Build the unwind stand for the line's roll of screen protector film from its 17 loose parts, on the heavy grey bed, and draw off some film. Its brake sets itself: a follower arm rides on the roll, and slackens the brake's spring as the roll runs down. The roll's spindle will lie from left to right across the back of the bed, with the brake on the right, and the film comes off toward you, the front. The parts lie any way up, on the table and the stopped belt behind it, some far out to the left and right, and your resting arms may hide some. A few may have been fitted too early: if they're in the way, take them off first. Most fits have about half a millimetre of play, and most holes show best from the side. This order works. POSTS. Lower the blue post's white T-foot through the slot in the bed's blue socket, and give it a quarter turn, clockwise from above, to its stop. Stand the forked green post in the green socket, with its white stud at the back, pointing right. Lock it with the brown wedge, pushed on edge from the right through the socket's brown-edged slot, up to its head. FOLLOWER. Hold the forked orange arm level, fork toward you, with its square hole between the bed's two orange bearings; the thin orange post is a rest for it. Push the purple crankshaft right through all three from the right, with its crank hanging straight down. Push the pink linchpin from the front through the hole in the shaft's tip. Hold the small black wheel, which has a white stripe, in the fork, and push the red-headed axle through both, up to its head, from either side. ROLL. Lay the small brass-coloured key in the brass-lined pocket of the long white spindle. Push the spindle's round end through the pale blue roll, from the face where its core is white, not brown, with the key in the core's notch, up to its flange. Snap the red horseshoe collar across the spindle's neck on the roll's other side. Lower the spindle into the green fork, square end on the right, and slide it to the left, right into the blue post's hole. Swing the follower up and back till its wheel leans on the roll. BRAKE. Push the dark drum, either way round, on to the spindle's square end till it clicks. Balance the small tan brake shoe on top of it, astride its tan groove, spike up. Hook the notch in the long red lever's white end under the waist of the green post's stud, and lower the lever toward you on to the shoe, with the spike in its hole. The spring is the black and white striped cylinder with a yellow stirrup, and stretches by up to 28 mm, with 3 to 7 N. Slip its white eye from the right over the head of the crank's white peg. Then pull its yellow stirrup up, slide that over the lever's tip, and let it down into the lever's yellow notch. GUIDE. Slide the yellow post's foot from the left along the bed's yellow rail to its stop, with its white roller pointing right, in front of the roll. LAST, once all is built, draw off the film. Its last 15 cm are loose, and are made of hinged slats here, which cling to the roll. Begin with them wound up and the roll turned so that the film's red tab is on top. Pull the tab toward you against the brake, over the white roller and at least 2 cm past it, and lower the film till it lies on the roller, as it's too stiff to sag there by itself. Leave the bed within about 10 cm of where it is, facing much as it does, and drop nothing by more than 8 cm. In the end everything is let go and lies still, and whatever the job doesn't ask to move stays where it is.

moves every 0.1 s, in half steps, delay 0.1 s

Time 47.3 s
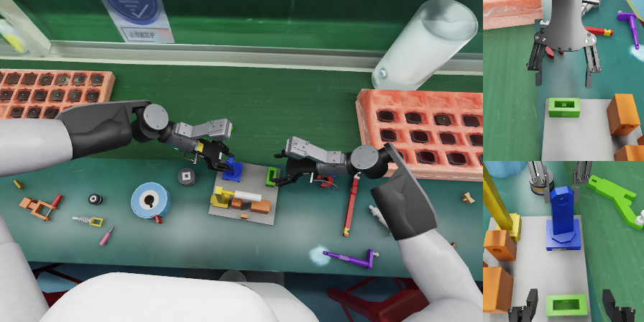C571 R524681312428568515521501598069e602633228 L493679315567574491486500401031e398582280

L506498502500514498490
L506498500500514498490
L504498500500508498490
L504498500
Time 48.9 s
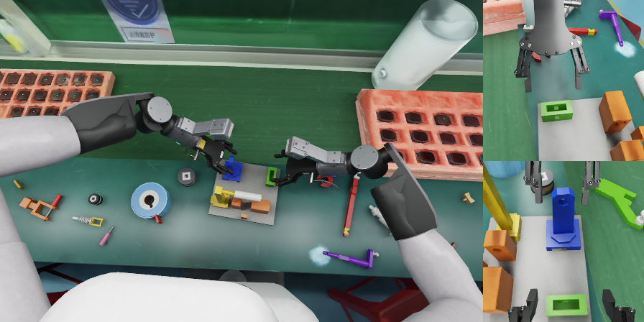C571 R524681312428568515521501598069e602633228 L494679315566573484476500403054e398584281

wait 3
L474468506
L449434511
L455406517502500500516
L473398512502500500516
L492434506504500498510
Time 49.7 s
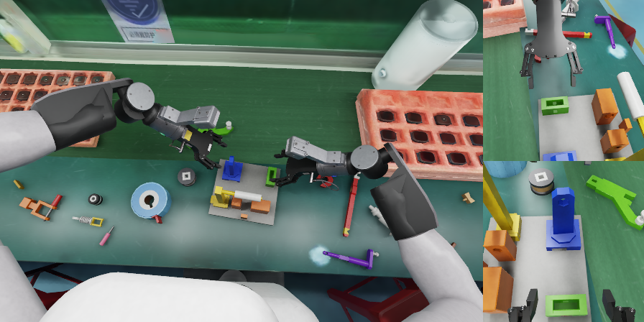C571 R524681312428568515521501598069e602633228 L486666316565574483476499403064e393579277

L500474506
hold
hold
hold
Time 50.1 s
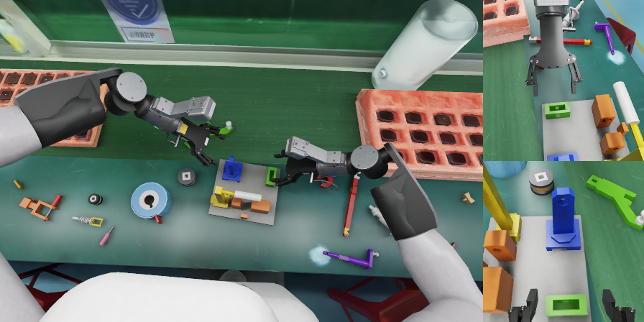C571 R524681312428568515521501598069e602633228 L486660317566573484476501403069e391576275

L504502506500496500500e500506502
L514512525500486498500e500522504
L521528551498470498500e498546506
L518544573498456498500e496568506
L507560584496446498500e494584500
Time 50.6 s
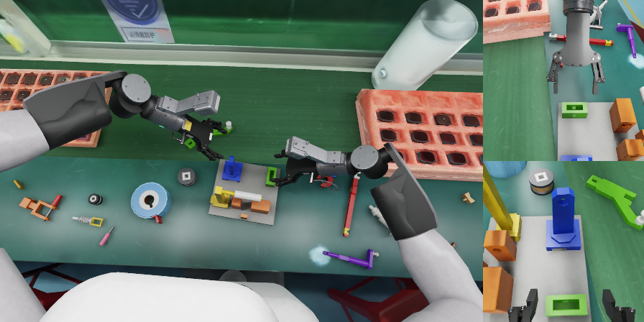C571 R524681312428568515521501598069e602633228 L489664324568573495491501400069e391582275

L483578587492438502500e494594494
L453596583488434507500e493600484
L424606569487432513500e493598476
L399616546483436517500e492592468
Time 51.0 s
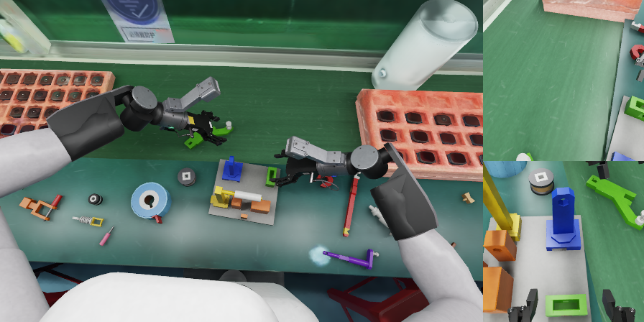C571 R524681312428568515521501598069e602633228 L483680343561577521535498406069e390599274

L387614521481444519500e494582464
L388604503481452521500e494568464
L407580490483464517500e496550470
L443548487489478509500e497530480
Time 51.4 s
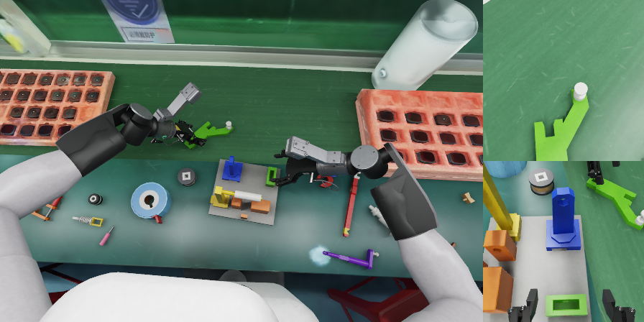C571 R524681312428568515521501598069e602633228 L461701348538587531567497426069e389614268

L476520495496490504500e497512490
L496506498
hold
hold
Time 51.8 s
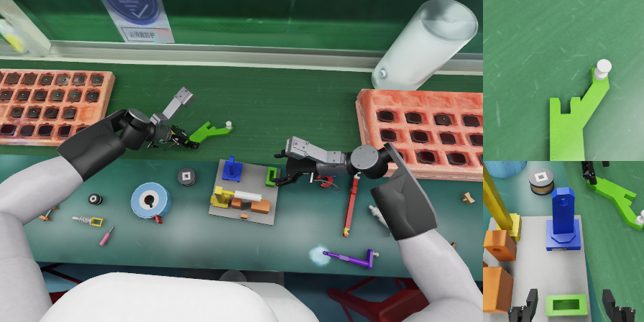C571 R524681312428568515521501598069e602633228 L455706347533589531572497431069e389617266

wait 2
L513506513e517512509
L534522536e545536521
L542530537e555542523
L527520516e533526510
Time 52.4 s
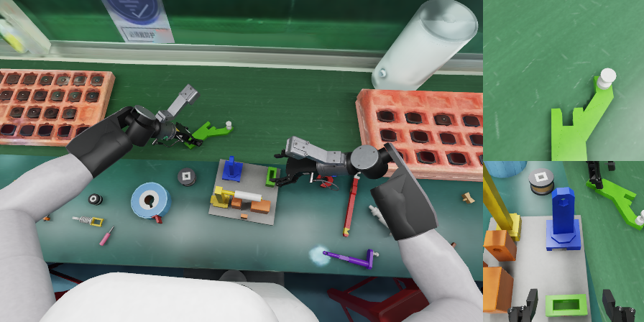C571 R524681312428568515521501598069e602633228 L459708351533589531572497431069e392620267

L506508504
L496502502
hold
hold
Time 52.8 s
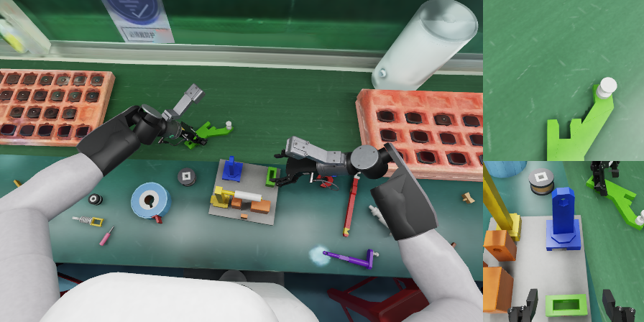C571 R524681312428568515521501598069e602633228 L462710352533589531572496431069e396623269

L500504502500500498494
L502506502500500498494
L502508504
L504508504
L504510502
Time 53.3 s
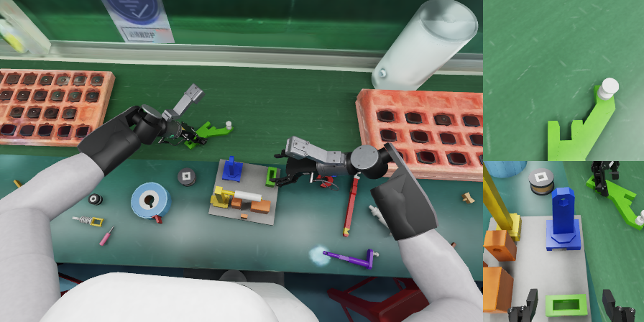C571 R524681312428568515521501598069e602633228 L462710353534589531572496431064e397624269

L502508502
L502508500498502500489
L502508502500502500489
L502506504500500502492
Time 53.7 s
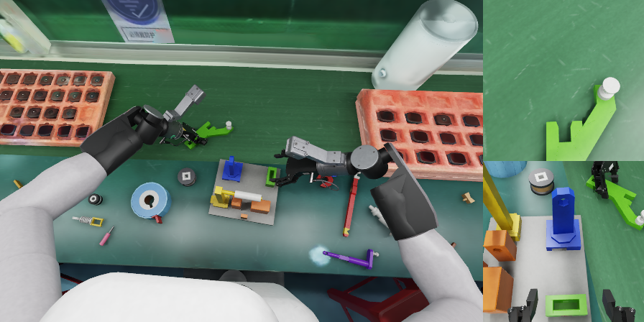C571 R524681312428568515521501598069e602633228 L462712353535589530572495431057e398624269

L502504502
hold
hold
hold
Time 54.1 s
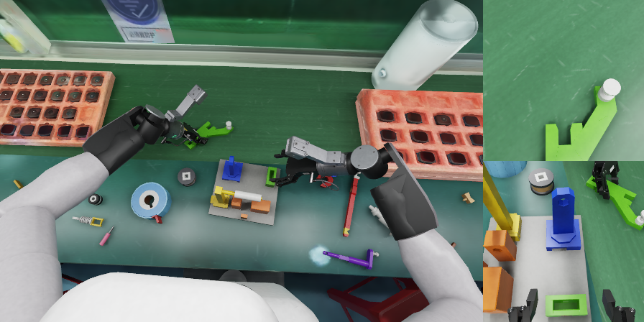C571 R524681312428568515521501598069e602633228 L463713353534589530572496431053e399624270

hold
L498500502500500500475
L498502502502500500475
L500500502502500500484
L500500500500500500485
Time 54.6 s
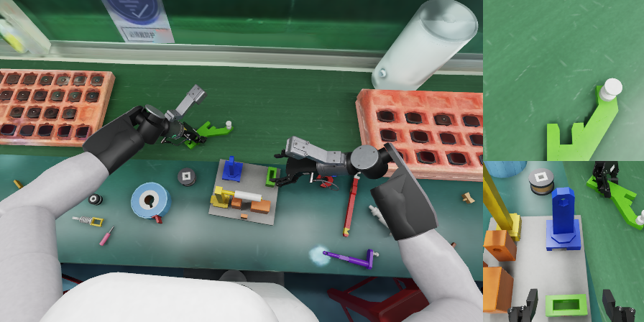C571 R524681312428568515521501598069e602633228 L463713354534589530572496431044e399624270

L500500498500500500485
hold
hold
hold
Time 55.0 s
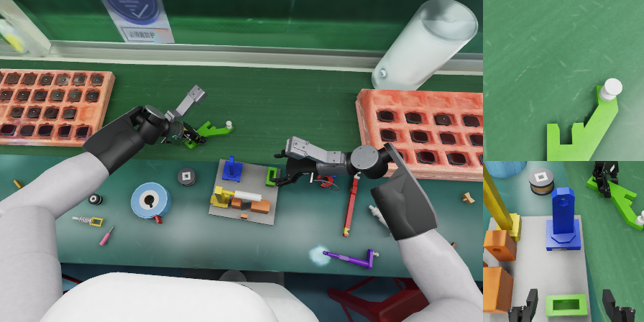C571 R524681312428568515521501598069e602633228 L463713354534589530572496431044e398624270

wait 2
L496460500506500502490
L492418500510502503490
L490418503523504509490
L486442505535504512490
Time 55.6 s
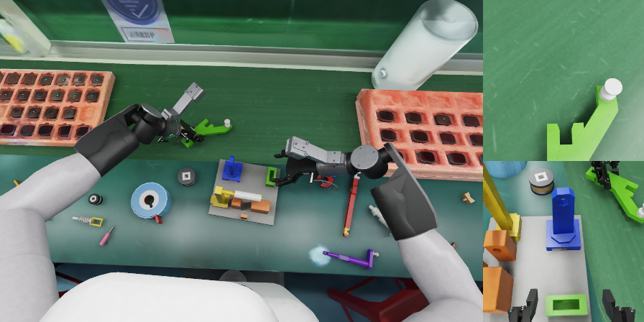C571 R524681312428568515521501598069e602633228 L461704354531588535572502431044e394622267

L488466493535504514490
L485474489533504514490
L488472493535506512490
L484474493533506514490
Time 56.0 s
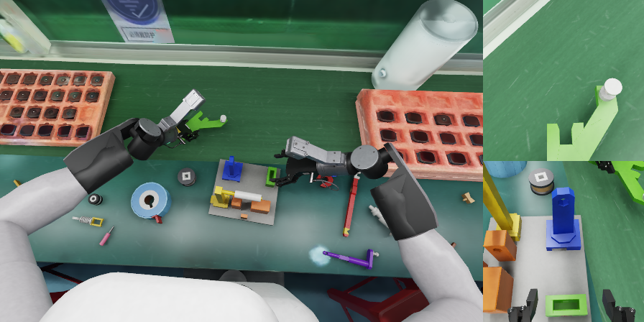C571 R524681312428568515521501598069e602633228 L457696354523579556569527433044e387622261

L483476489533504514490
L485474491533504514490
L485476489533504514490
L484476493533504514490
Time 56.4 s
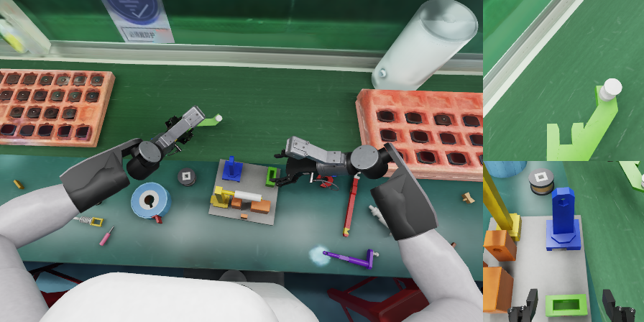C571 R524681312428568515521501598069e602633228 L453690353517565574563551441044e383622255

L485478491533504514490
L483476491533504514490
L485478491533504514490
L483478491533504514490
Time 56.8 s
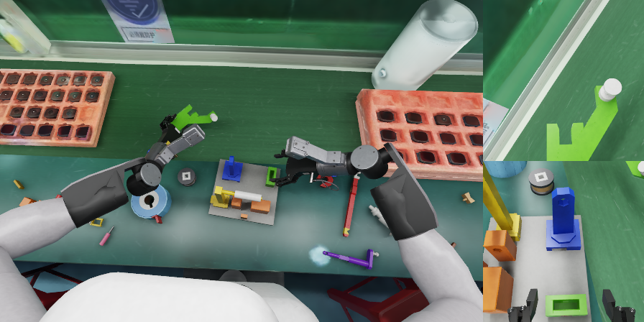C571 R524681312428568515521501598069e602633228 L450684353513546588555570455044e381622251

L483478491533504514490
L480478493533504516490
L480478493533504516490
L480480493533502516490
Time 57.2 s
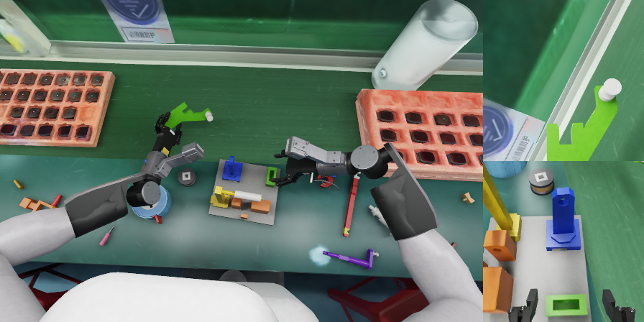C571 R524681312428568515521501598069e602633228 L446678352512524596545585473044e380623249

L486492497519500509490
L498502498
L504498500
L504498502
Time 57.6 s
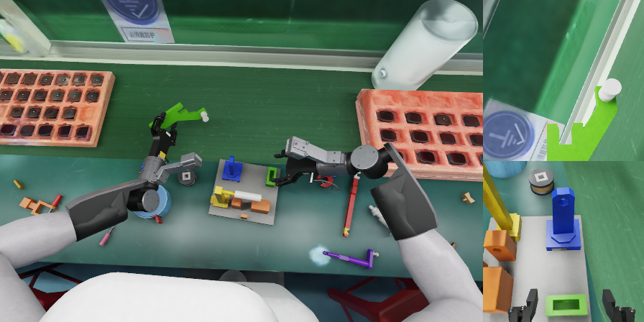C571 R524681312428568515521501598069e602633228 L444677351511514598540590482044e380624248

L504496502
L502496502
L500498500
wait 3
R498498502498502502500e498502500
R493494510498506506500e496504504
R483486525499510512500e492506506
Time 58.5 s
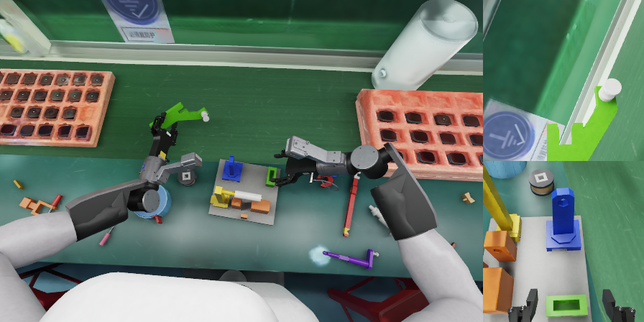C571 R524681312427567515522502598069e602634228 L444676351512514598541590483044e380624248

R474480540497516518500e489510513
R469474552495522524500e485514517
R468470562494526526500e481516519
R466468570490530529500e478518525
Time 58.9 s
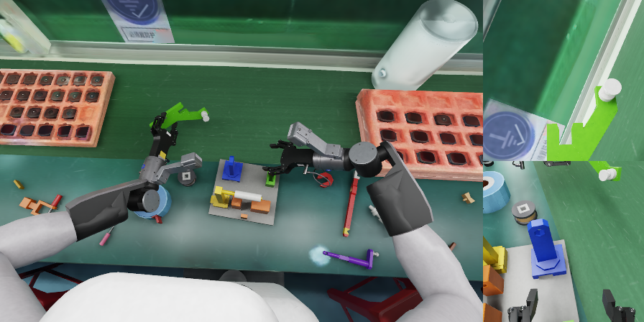C571 R519677320421556523534509594069e600636230 L444676351512514598541590483044e380624248

R467466578486532533500e476518528
R469470582484534533500e472518532
R473474586480536533500e470518534
R473480584476536534500e466518536
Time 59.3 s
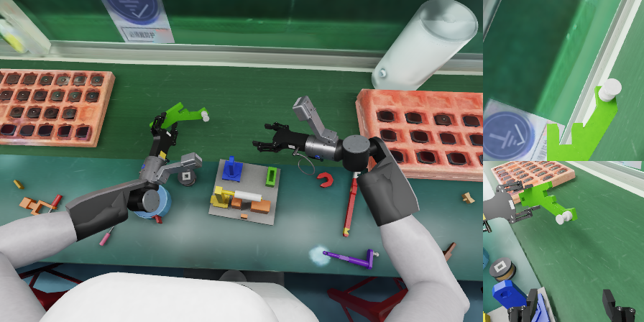C571 R512670336417540538551529581069e595639235 L444676351512514598541590483044e380624248

R475488582470534532500e464516538
R472498574466532530500e463514542
R470504568464530528500e461510542
R463512558462526526500e459508543
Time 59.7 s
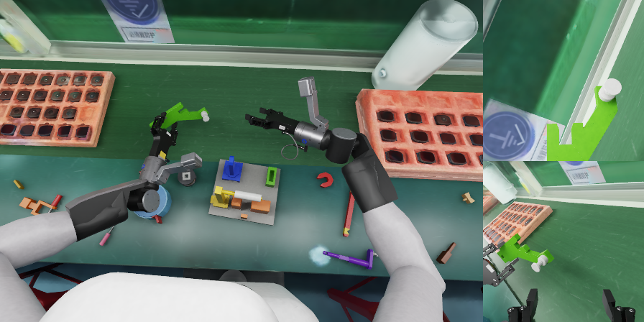C571 R507669352420532551559558556069e588642243 L444676351512514598541590483044e380624248

R457518549459520523500e457506545
R452522535457516521500e457504545
R447520525457512519500e458500541
R443522514459508517500e458498541
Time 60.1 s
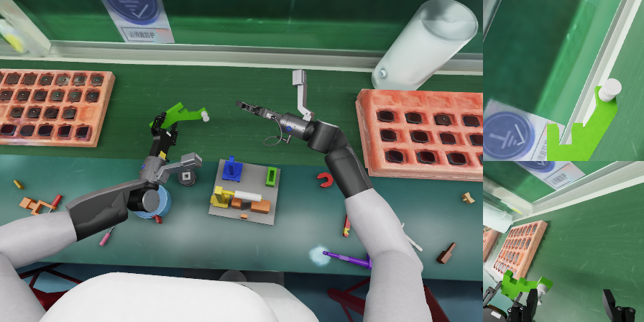C571 R499673360422535553554580526069e580643251 L444676351512514598541590483044e380624248

R438518506461504514500e460496538
R438518496463500512500e462494536
R439512492467498510500e464492532
R443508487470496508500e468492528
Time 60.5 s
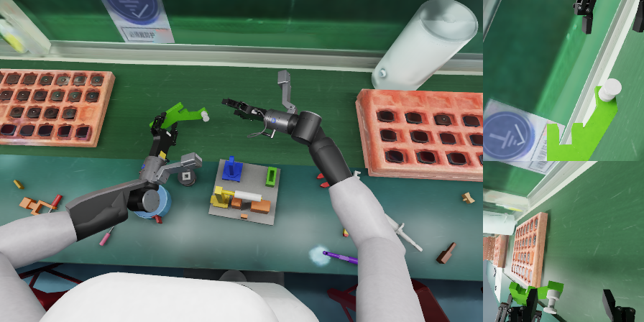C571 R488677360420541544545589499069e572643258 L444676351512514598541590483044e380624248

R449502483474494508500e472492526
R457500485478494505500e477492521
R465500486484496503500e481494517
R473498490490496503500e485496511
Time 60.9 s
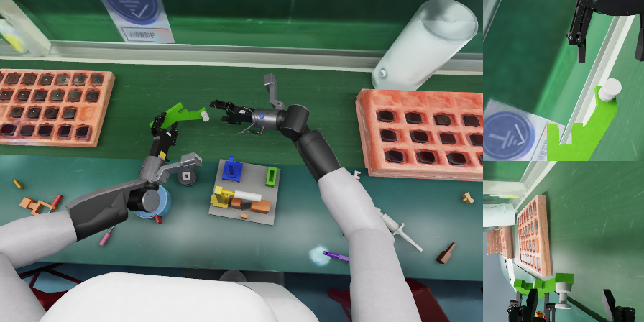C571 R478678357417544533541590484069e567641262 L444676351512514598541590483044e380624248

R484500493494496502500e491496509
R494498498e496498504
hold
hold
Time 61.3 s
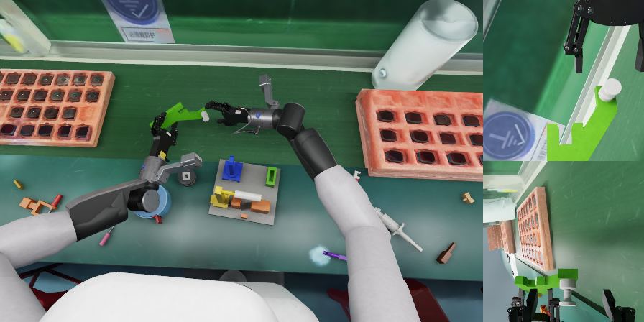C571 R475679355416544530540590482069e565641264 L444676351512514598541590483044e380624248

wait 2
R486506507e486498507
R463520518e465494518
R455522517e457492523
R470512508e477496511
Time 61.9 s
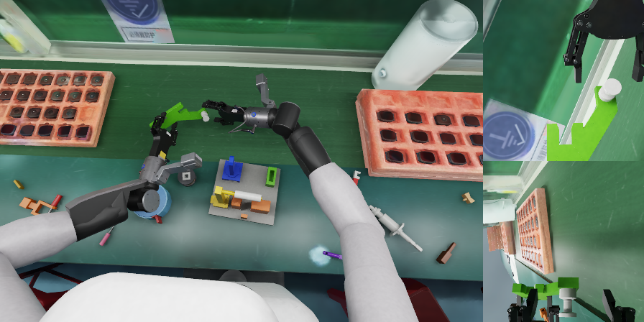C571 R471681357415544530540590482069e562640265 L444676351512514598541590483044e380624248

R492502502
hold
hold
hold
R498502502500502498474
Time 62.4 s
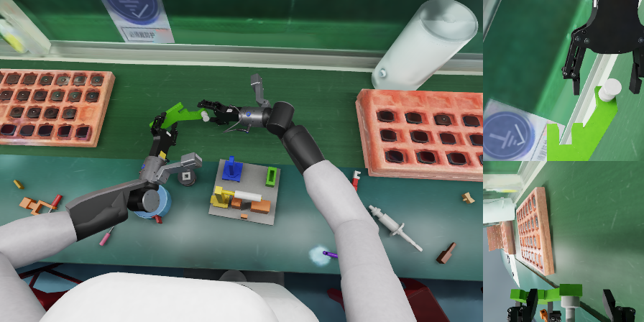C571 R469681358415544530540590482069e559640267 L444676351512514598541590483044e380624248

R494504502500502498474
R492504500500500500482
R490504501
R492504502
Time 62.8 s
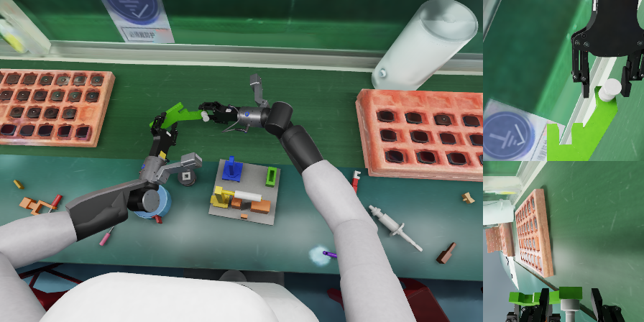C571 R468682359416545531541589481044e558640267 L444676351512514598541590483044e380624248

R490504503
R492504502500500500489
R492504500500500500489
R492504502500500500492
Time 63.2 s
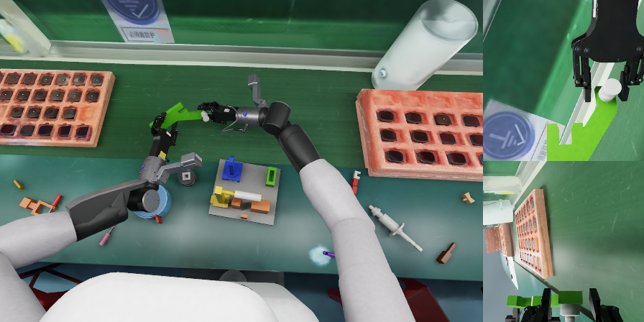C571 R467683359416545531541589481037e557639268 L444676351512514598541590483044e380624248

R494502500
hold
hold
hold
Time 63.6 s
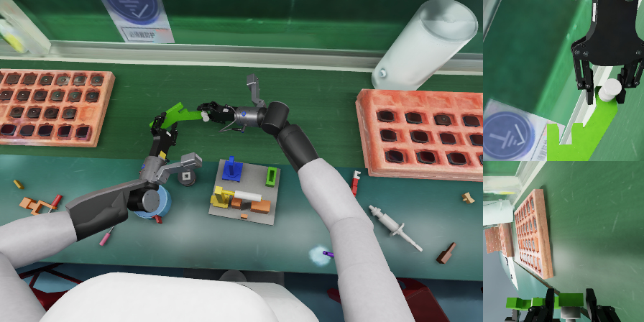C571 R466683359416545531541589481033e556639268 L444676351512514598541590483044e380624248

hold
R498502500500500500476
R498502500500498500476
R500502500500498500484
R500500500500500500485
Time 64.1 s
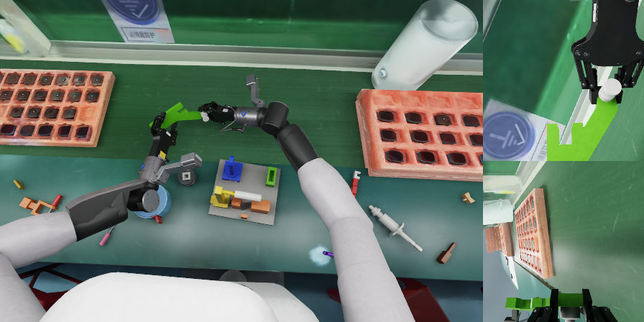C571 R466683359416545530541589481024e556639268 L444676351512514598541590483044e380624248

R500500500500500500486
R500500500500500500485
hold
hold
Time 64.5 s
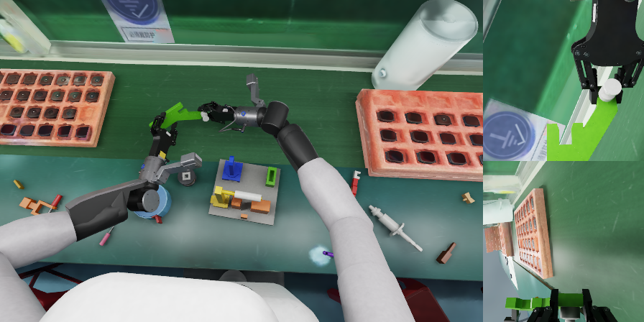C571 R466683359416545530541589482024e556639268 L444676351512514598541590483044e380624248

hold
hold
L502500500500500500524
L502500500500500500524
L500500500500500500519
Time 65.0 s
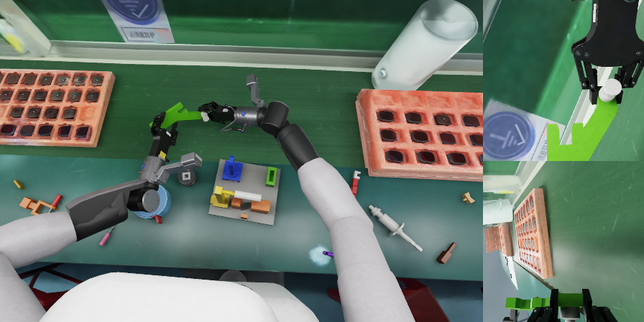C571 R466683359416545530541589481024e556639268 L444676351512514598541590483055e380624248

hold
hold
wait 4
L497496490
L497492478
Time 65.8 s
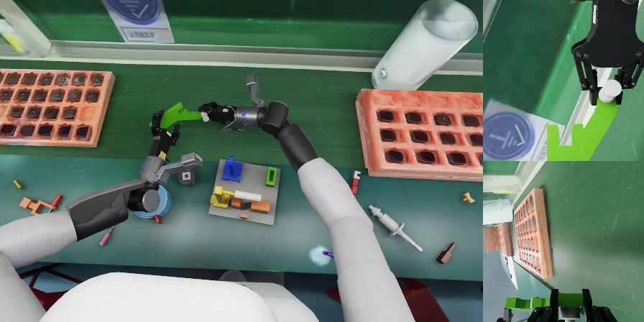C571 R466683359416545530541589481024e556639268 L444676351512514598541590483066e380624248

L496492470
L496496470
L496496472
L498496474
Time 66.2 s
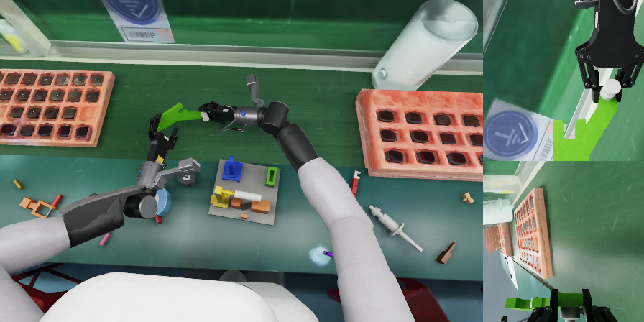C571 R466683359416545530541589481024e556639268 L443674346512513598541590483066e378622245

L499496478
L496464474
L496432470
L499448482
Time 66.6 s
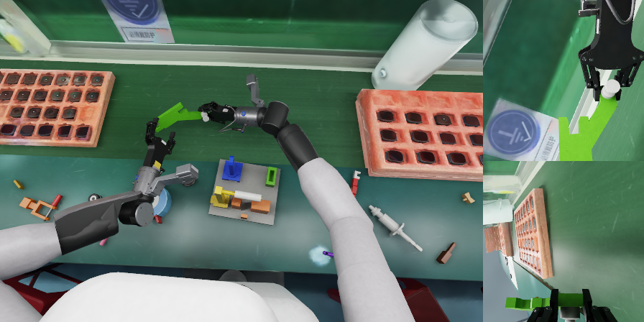C571 R466683359416545530541589481024e556639268 L443669341512514598540590483066e375619243

L500480496
hold
hold
L502502500e500498500
L510502503496504498500e500496504
